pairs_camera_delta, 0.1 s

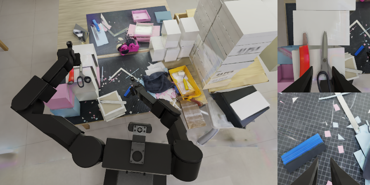R -34 -26 1383, -23 -5 97, 89 -41 19, 21. L -391 -177 1044, -6 13 99, 99 -13 8, 34. Camera 1266, 2 -46 -89

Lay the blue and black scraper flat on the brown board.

R: position x=-22 y=+12 z=-19 rotation rx=+1.5 ry=+1.7 rz=+7.1 grip=+31 | L: position x=+0 y=+0 z=+0 grip=+1
